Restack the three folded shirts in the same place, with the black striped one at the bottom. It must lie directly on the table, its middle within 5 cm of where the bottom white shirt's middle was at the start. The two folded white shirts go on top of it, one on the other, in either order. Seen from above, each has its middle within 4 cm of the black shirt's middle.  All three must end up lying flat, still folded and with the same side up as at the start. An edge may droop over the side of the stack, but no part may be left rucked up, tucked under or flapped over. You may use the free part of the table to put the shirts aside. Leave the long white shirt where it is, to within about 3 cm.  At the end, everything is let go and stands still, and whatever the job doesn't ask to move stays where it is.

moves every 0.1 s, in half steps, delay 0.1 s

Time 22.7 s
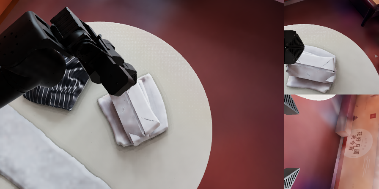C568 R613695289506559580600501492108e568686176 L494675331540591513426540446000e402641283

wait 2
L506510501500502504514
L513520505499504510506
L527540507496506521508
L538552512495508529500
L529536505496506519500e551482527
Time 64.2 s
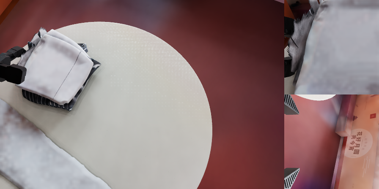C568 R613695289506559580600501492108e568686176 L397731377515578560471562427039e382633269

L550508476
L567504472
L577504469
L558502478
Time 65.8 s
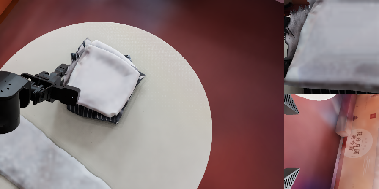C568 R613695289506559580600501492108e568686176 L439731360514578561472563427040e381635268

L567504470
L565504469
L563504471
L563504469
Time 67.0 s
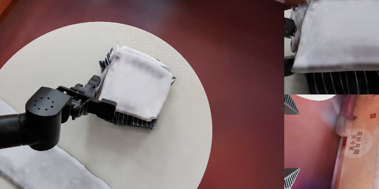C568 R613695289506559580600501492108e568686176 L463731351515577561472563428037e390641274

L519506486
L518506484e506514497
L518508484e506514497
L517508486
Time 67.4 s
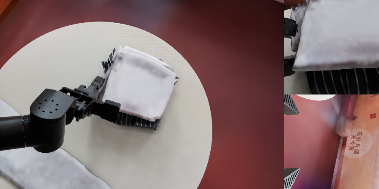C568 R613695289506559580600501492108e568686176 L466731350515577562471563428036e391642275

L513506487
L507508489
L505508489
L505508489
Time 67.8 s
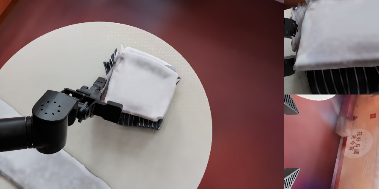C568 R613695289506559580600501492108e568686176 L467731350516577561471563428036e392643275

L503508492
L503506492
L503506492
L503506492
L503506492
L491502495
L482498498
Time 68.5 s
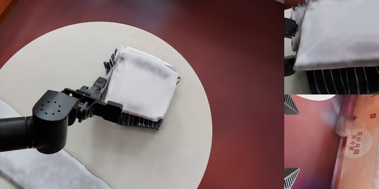C568 R613695289506559580600501492108e568686176 L467731350516577561471563428036e391643275

L468488506496496496500
L460476519497490494500
L473464527497478488500
L491462527494472485500
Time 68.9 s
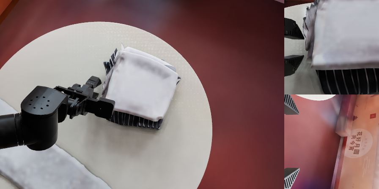C568 R613695289506559580600501492108e568686176 L461729350515580559477561424036e388641273

L503458528494468483500
L505460528494466481500
L507460529494466481500
L503460530492466481500
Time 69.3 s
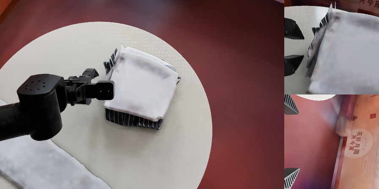C568 R613695289506559580600501492108e568686176 L462722354512582556506556417036e391642275

L505460530492466481500
L504460532494464481500
L503460530494464481500
L501460528492464481500
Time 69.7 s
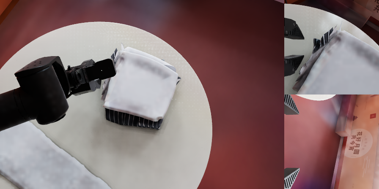C568 R613695289506559580600501492108e568686176 L463716358509584553533547418036e396645277

L507464529492464481500
L511466531492464481500
L530476531492464481505
L544482535492464479505
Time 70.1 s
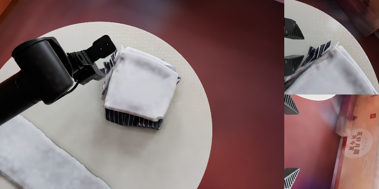C568 R613695289506559580600501492108e568686176 L466710363508586550555538426036e404650280

L562492531490466479510
L560496534490466481507
L537492528495476489505
L537494526494476487507
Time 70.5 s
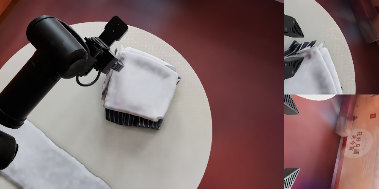C568 R613695289506559580600501492108e568686176 L478710368508588546574525438045e421654284

L550494531492472485506
L546496519492480487505
L541494524492478487508
L543496527492474487506e550478515
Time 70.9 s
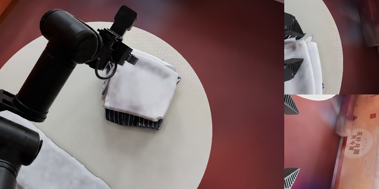C568 R613695289506559580600501492108e568686176 L486709372509590544585516449051e433654287

L547496521494478487505e536474514
L525498521495480492507
L524500517495484492506
L528496513495486492500
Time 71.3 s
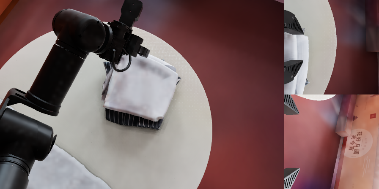C568 R613695289506559580600501492108e568686176 L495709376510591541592507462059e441650289

L518496514497488494500
L515496512497490494500e505480508
L509496509500494496500e497482508
L499498510500494500500
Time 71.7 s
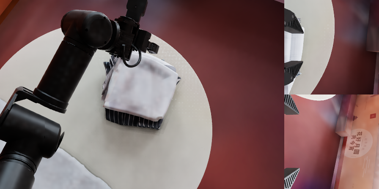C568 R613695289506559580600501492108e568686176 L500709378512591540595501469062e445648290

L505498508498494498500
L511496509498492498500
L511496509500492498500
L505496506
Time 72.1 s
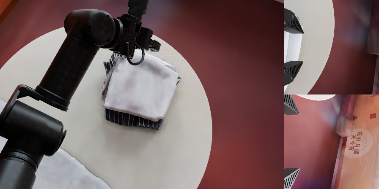C568 R613695289506559580600501492108e568686176 L502709379511591539596500473062e447645290

L498498504e492492505
L496498502e490490505
L489498505
L494498505
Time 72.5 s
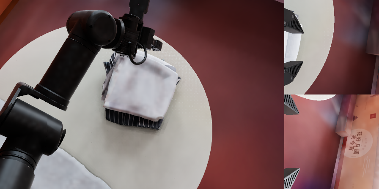C568 R613695289506559580600501492108e568686176 L503709379511591539597499474062e447645291

L496496504
hold
hold
hold
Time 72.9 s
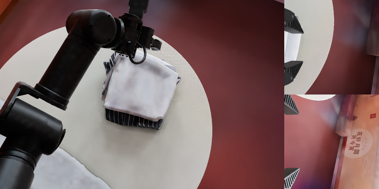C568 R613695289506559580600501492108e568686176 L502709380511591540597500474062e447644291

hold
hold
L505504506
L509508513504500498500
L521520522506500497500
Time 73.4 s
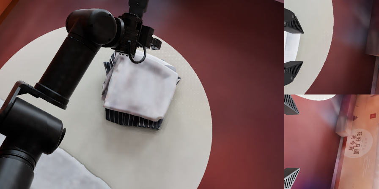C568 R613695289506559580600501492108e568686176 L503709381511591540597499474062e447644291

L525532527508500499500
L524546519506500501500
L518554514
L511562507
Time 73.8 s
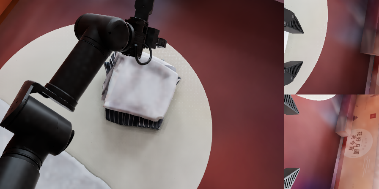C568 R613695289506559580600501492108e568686176 L508716386513589545597499474062e453642290

L506564503e555478490
L500558496e559476487
L512554479492498497500e529498491
L486534485493500507500
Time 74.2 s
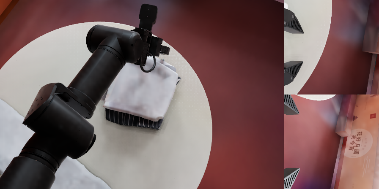C568 R613695289506559580600501492108e568686176 L510727386513589545597498474062e464637289

L491522475486500504500
L496510468484502504500
L494504468484502504500
L495496472488500503500
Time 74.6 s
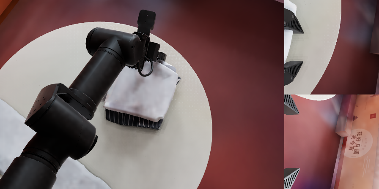C568 R613695289506559580600501492108e568686176 L508731381511592538597499474062e465637288

L495496474488500503500
L495496474490500503500
L498496478492500501500
L498496482e450550504
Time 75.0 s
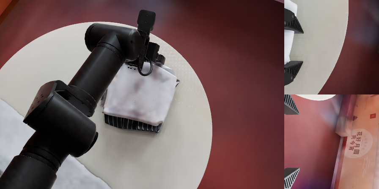C568 R613695289506559580600501492108e568686176 L506730376509594532597500474062e464635289

L498498482496500500500e440562505
L488506483e460546498
L508500479496502498500
L500498486e494504501
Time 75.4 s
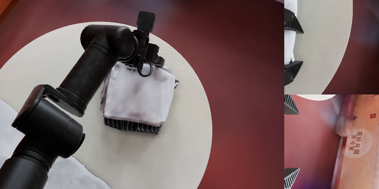C568 R613695289506559580600501492108e568686176 L506729373508595530597500474062e457642290

L499500488496500500500
L497504494e504498500
L498504496
L504502496
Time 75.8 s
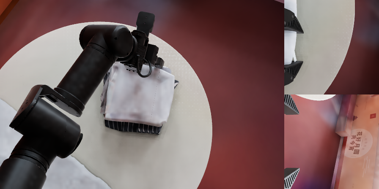C568 R613695289506559580600501492108e568686176 L505729372508596528597500474062e456642290

L504502496
L502502496
hold
hold
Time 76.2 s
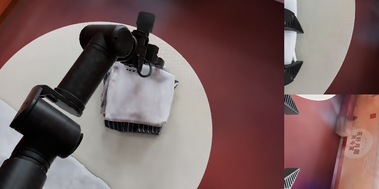C568 R613695289506559580600501492108e568686176 L505729372508596528597500474062e456642290

hold
hold
hold
hold
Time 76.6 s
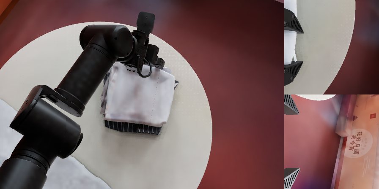C568 R613695289506559580600501492108e568686176 L506729372508596528597499474062e456642290

hold
hold
hold
hold
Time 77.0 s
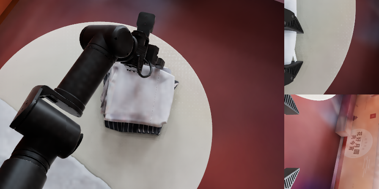C568 R613695289506559580600501492108e568686176 L506729372508596528597499474062e456642290

hold
L500500498
L499500494498500502500
L499500488494500503500e506490501
L498498486494500503500
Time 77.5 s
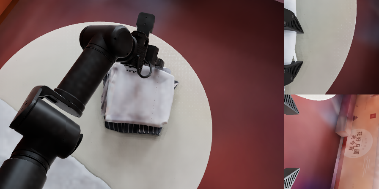C568 R613695289506559580600501492108e568686176 L505729370507596526597500474062e456643289

L499496490
L501498492498500500500
L501500492496500500500e504490504
L501500494e506486503
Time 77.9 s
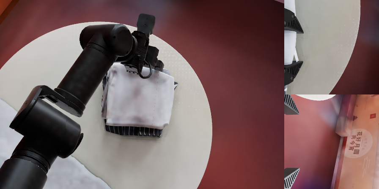C568 R613695289506559580600501492108e568686176 L505729368506597523597500475062e457642290

L500498500
L498498504
L496498504
L498496504
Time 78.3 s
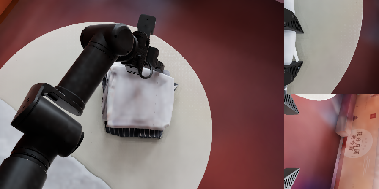C568 R613695289506559580600501492108e568686176 L505729367506597523597500474062e457641290

L500496502
hold
hold
hold
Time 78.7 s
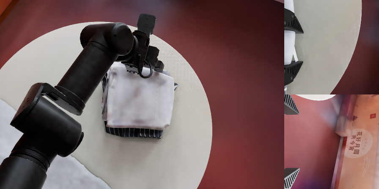C568 R613695289506559580600501492108e568686176 L505729368506597523597500474062e457641290

hold
L503498506502500500500
L504496514504500500500
L505486524508500499500
